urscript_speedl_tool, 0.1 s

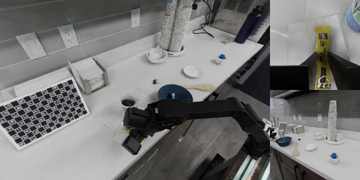R 7 542 260, -40 89 24, 51 0 86, 15. Camera 575, 1 73 69, 100 -2 0

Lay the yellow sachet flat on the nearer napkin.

speedl(in_tool([0.003, 0.005, -0.005, 0.00, 0.00, 0.00]), a=5)
rq_move(137)
